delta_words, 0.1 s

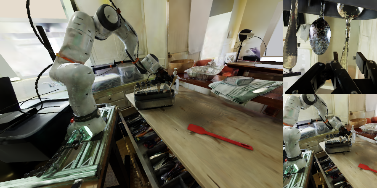R 185 227 591, 27 30 -92, 95 8 31, 33. Camera 451, -5 43 90, 99 11 0

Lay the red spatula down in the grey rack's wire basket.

R right 1 down 10 away 1 tipaway 1 tipright 1 close 1
